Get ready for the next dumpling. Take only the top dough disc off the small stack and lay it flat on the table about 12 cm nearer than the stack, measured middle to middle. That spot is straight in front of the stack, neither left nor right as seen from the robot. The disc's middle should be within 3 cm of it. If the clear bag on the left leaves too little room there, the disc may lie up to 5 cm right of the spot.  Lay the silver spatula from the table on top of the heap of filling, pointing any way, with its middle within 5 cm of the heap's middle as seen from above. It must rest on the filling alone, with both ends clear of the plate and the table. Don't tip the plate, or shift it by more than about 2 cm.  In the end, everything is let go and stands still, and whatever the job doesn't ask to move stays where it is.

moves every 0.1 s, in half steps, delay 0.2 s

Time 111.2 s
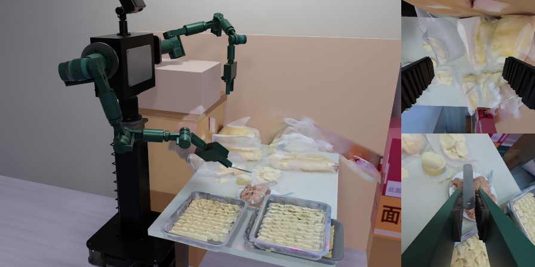C520 R538690668572565526559463428013e416636632 L543625791499600500531500595080e527522853

R543546437544534505490e542498423
R540542451530524502490
R533538469519516499490
R525530487510508498490
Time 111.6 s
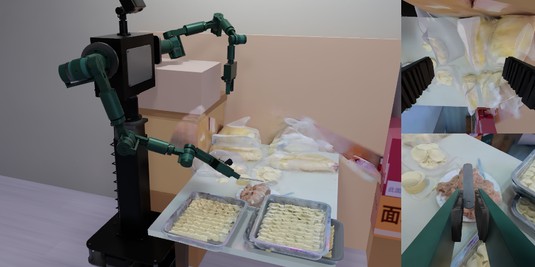C520 R546699657575560527539492408013e422636623 L543625791499600500531500595080e527522853

R518524498
R511518496
R505514502
R500512504504504500490
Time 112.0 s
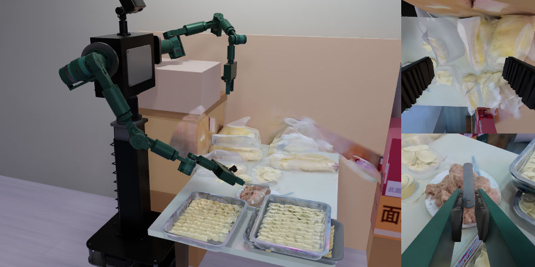C520 R552705653578557526534498406013e433630615 L543625791499600500531500595080e527522853

R501504502505504502490
hold
hold
hold
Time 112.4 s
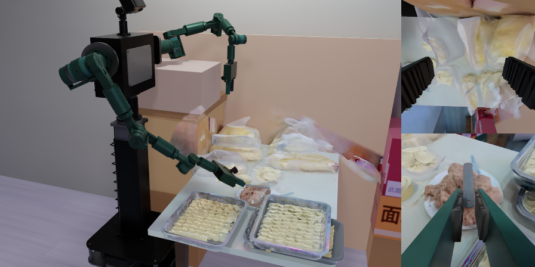C520 R553707653578557526532501405013e434629623 L543625791499600500531500595080e527522853

hold
R500502500500500500531
R500500500500500500531
R500500500500500500524
R501500502499500498512
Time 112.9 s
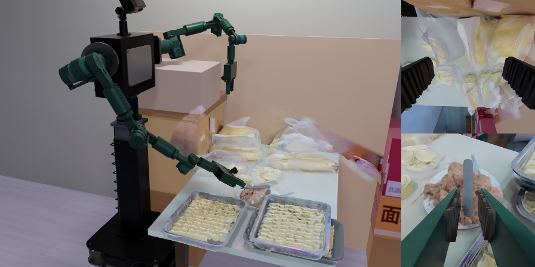C520 R553707653578557527533500406020e434629623 L543625791499600500531500595080e527522853

hold
Re500502494
Re499502492
hold
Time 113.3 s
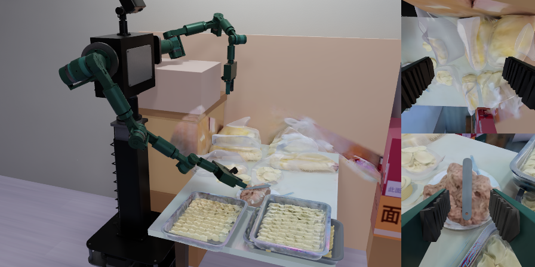C520 R553707654578556527532500405044e434629624 L543625791499600500531500595080e527522853

R494498496
R488494496
R482492492
R480492492
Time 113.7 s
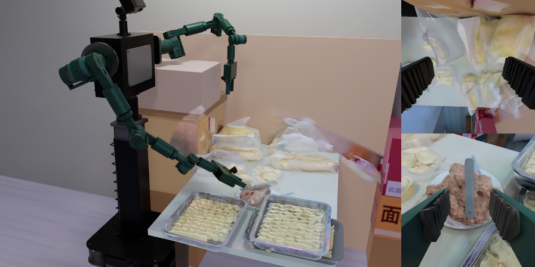C520 R552706654578556527532501405044e433630620 L543625791499600500531500595080e527522853

R472484487e439538514
R463462481e397558572
R442456476498500507500e359576616
R423460481501498515500e344580643
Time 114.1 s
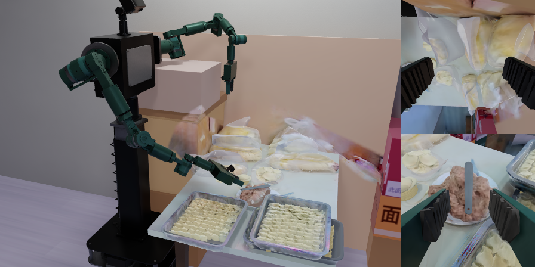C520 R550701652580553527532499405044e432630604 L543625791499600500531500595080e527522853

R410466493502496518500e340576667
R430486500501494515500e352574706
R469502497498496507500e363578753
R483510500e365582776
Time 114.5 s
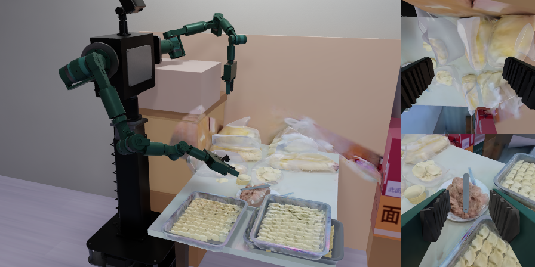C520 R542689649580554526531500405044e427631590 L543625791499600500531500595080e527522853

R488514502e362588785
R488516502e361588788
R488516502e360588786
R488516502e361588788
